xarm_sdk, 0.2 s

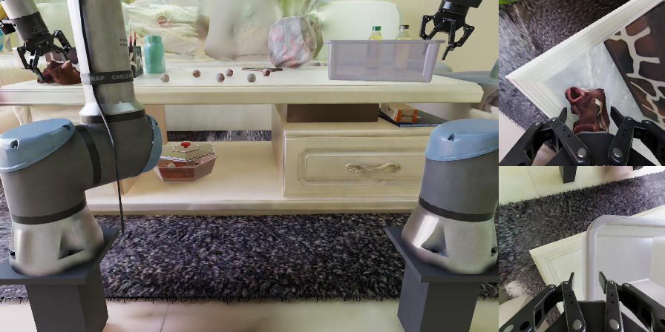R 534 -535 74, 8 24 -97, 30 92 25, 53. L 529 575 26, 28 -19 -94, 77 -54 34, 88. Camera -559 3 121, 94 0 -34, 0 -100 -1
right.set_servo_cartesian([534.0, -535.3, 73.8, 165.6, -0.1, 161.7])
right.set_gripper_position(510)
left.set_servo_cartesian([528.6, 575.0, 26.3, 160.1, -0.1, 55.2])
left.set_gripper_position(850)

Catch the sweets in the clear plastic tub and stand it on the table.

right.set_servo_cartesian([534.1, -535.2, 73.6, 165.6, -0.1, 161.6])
right.set_gripper_position(467)
left.set_servo_cartesian([528.6, 575.0, 26.3, 160.1, -0.1, 55.3])
left.set_gripper_position(807)
